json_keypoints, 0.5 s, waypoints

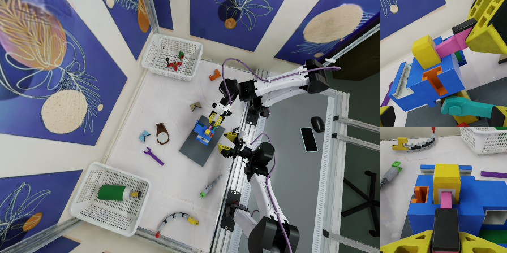R 242 -85 177, 25 93 -29, 97 -25 2, 13. L 172 -21 171, 96 -24 -14, -28 -87 -41, 70. Camera 293 115 847, 8 -22 -97, -95 -31 -1
{"right": {"points": [212.5, -195.9, 210.9, 225.9, -80.5, 176.4, 258.1, -88.9, 176.9]}, "left": {"points": [56.4, 8.4, 187.6, 159.1, -59.6, 152.5, 184.0, 18.4, 188.9]}}

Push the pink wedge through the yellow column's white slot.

{"right": {"points": [215.6, -186.6, 211.0, 235.7, -73.0, 176.5, 255.4, -78.2, 176.7]}, "left": {"points": [56.4, 8.4, 187.6, 159.1, -59.7, 152.5, 184.1, 18.5, 189.0]}}
